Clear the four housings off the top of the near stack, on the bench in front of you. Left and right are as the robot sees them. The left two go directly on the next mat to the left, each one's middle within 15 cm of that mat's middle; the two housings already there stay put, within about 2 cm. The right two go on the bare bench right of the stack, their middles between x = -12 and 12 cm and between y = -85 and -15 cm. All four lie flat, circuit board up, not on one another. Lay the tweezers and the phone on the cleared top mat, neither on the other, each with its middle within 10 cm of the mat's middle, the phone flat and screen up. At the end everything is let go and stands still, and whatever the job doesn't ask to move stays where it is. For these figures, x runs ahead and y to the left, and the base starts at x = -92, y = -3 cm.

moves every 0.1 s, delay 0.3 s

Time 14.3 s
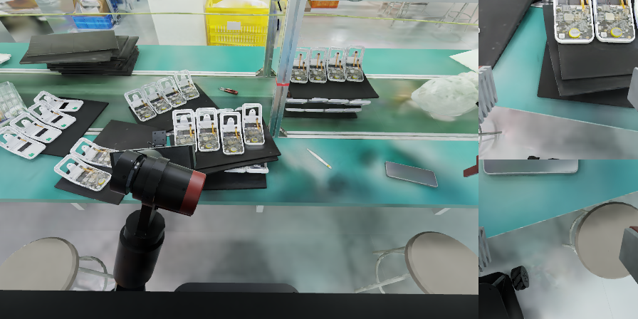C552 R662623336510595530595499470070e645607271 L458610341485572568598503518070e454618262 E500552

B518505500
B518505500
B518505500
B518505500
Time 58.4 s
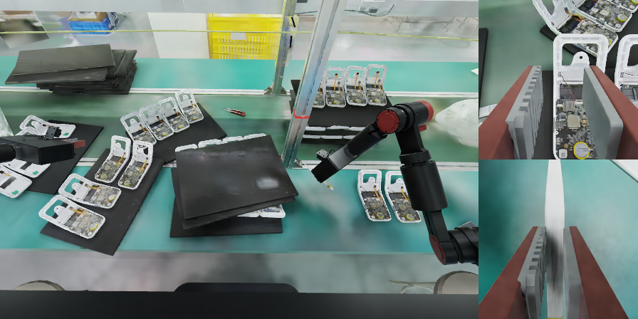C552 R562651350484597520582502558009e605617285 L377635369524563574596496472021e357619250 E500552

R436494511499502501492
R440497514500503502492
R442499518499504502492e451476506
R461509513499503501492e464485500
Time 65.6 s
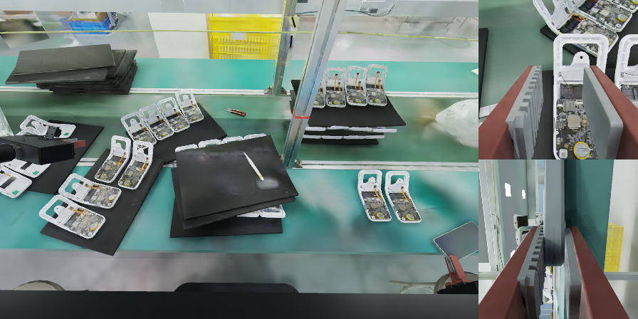C552 R656674294518500598501600500009e646606195 L377635369524563574596496472021e357619250 E500552

R499488500
R498478500
R490469501500498500492
R482464502500496501492
R466470506499486501492
R451477511499477501492
R445481513499474501492
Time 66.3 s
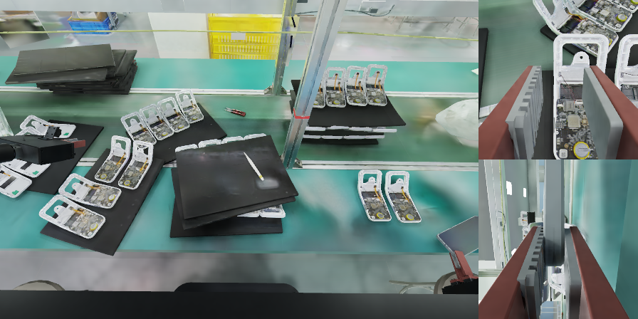C552 R651661295515500599500600500009e651598194 L377635369524563574596496472021e357619250 E500552

R444483513499475501492
R444483513500475501492
R444483513500475501492
R444482514500475500492
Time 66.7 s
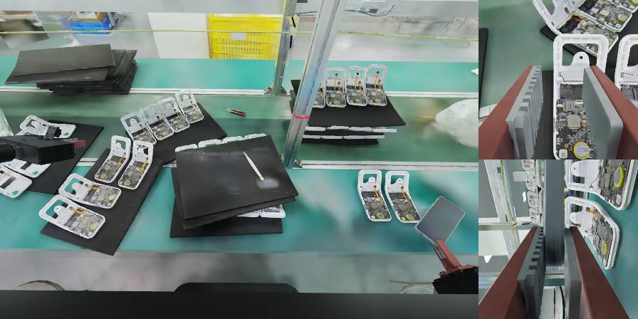C552 R631654299483502599498600498009e659590197 L377635369524563574596496472021e357619250 E500552

R444482514500474500492
R444485511500474501492
R442486511501475501492
R441489510502483500492
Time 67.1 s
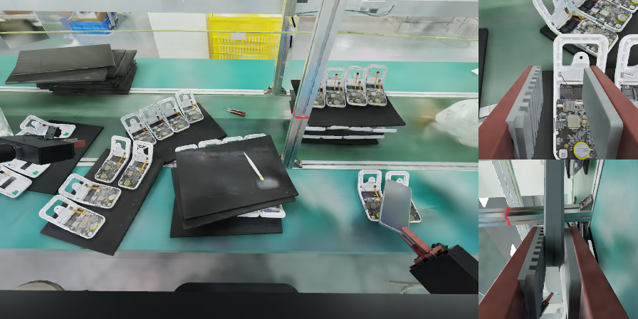C552 R603646306443502582497600495009e664587208 L377634369524563574596496472021e357619250 E500552

R442492508501490499492
R441496505500495500492
R441499504
R441500502
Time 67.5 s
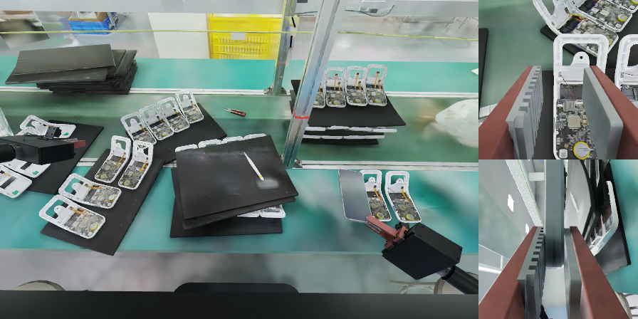C552 R578642310423502564498600494009e664594217 L377634369524563574596496472021e357619250 E500552

R440502501
R440502501
R440502501
R439502500
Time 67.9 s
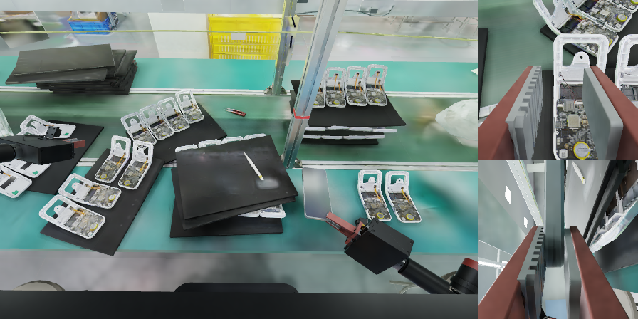C552 R556642311423502563498600495009e658604221 L377634369524563574596496472021e357619250 E500552

R439502500
R444502501
R447502502
R456505505
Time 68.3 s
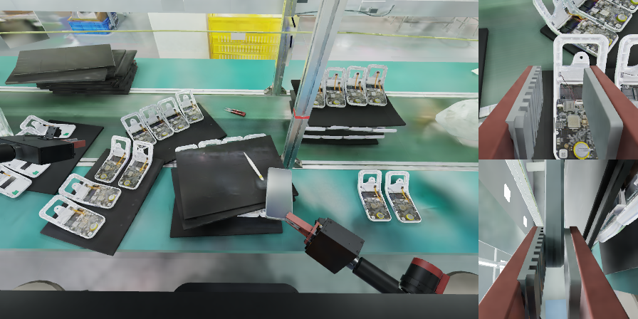C552 R527644312423501563498600495009e642621226 L377634369524563574596496472021e357619250 E500552

R462507507
R469508507
R475508506
R487511503
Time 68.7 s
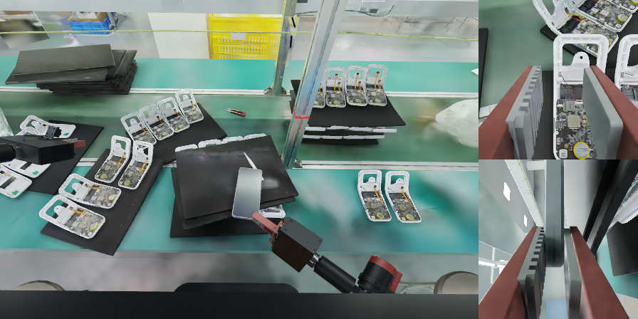C552 R508647314423501563498600495009e626631230 L377634369524563574596496472021e357619250 E500552

R496512500
R499507500500500500534
R500502500500500500534
R500500500500500500526
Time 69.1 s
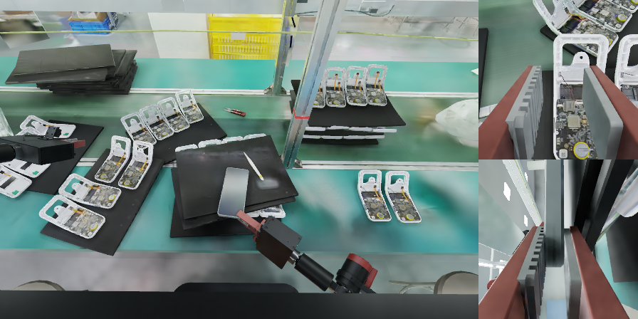C552 R501651316422501563498600496009e619634232 L377634369524563574596496472021e357619250 E500552

R500500500500500500514
hold
hold
hold
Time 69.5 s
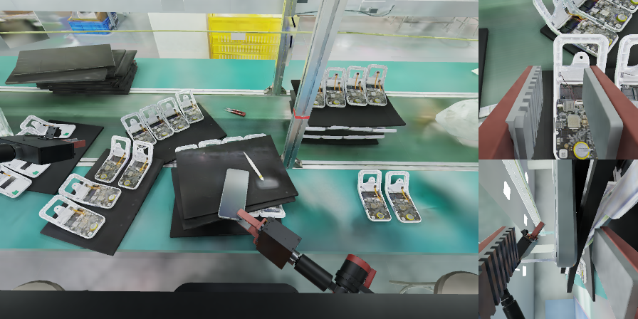C552 R501651316422500563497600497041e618634232 L377634369524563574596496472021e357619250 E500552

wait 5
R506500495
R512500490
R517500487
R519500486
R523501482
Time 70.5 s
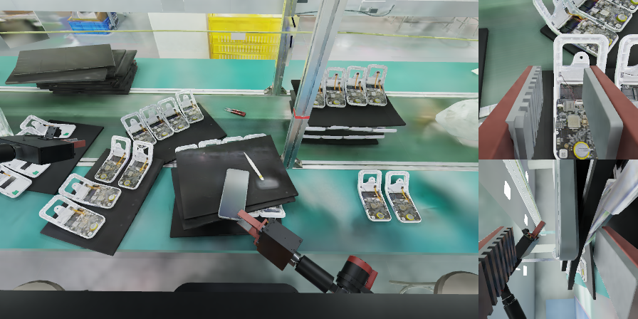C552 R503651314422500563497600496042e621633229 L377634369524563574596496472021e357619250 E500552

R526501480
R521501484
R515501488
R507500494
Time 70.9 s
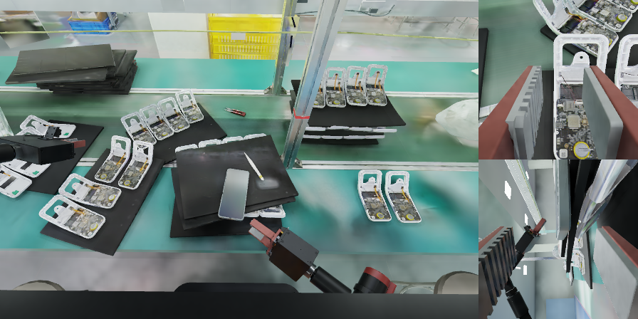C552 R511651307422500563497600496042e627630224 L377634369524563574596496472021e357619250 E500552

R502500499
hold
hold
hold
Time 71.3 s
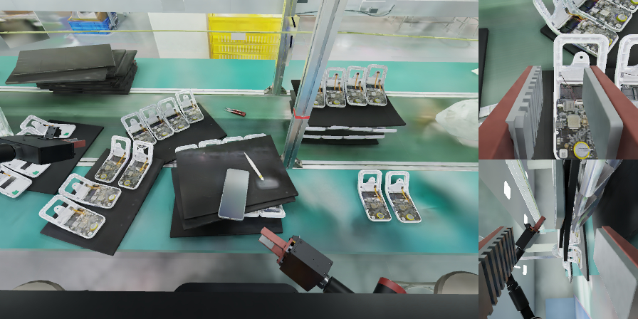C552 R516651303422500563497600496042e632627219 L377634369524563574596496472021e357619250 E500552

hold
hold
hold
hold
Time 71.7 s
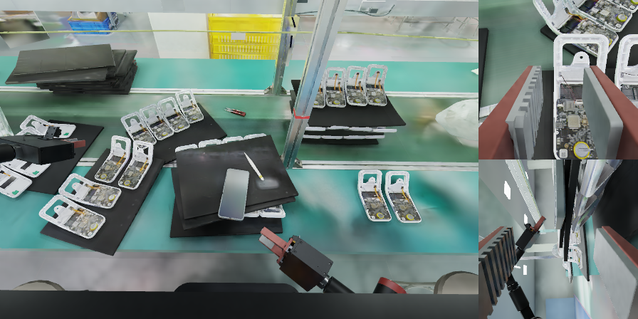C552 R516651303422500563497600496042e632627219 L377634369524563574596496472021e357619250 E500552

hold
hold
hold
hold
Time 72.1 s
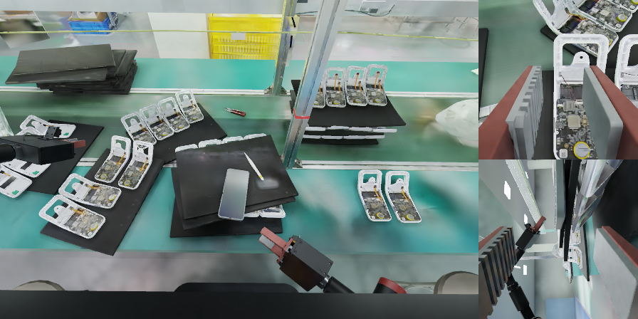C552 R516651303422500563497600496042e632627219 L377634369524563574596496472021e357619250 E500552

hold
hold
hold
hold
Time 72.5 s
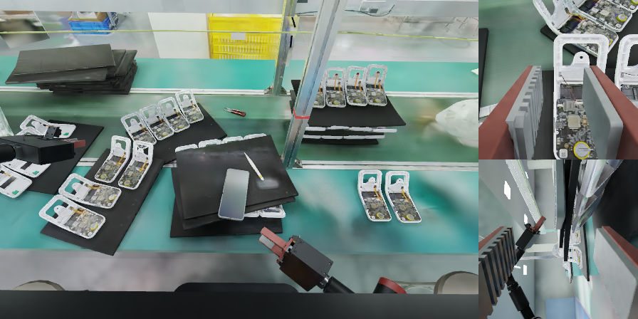C552 R516651303422500563497600496042e632627219 L377634369524563574596496472021e357619250 E500552

done
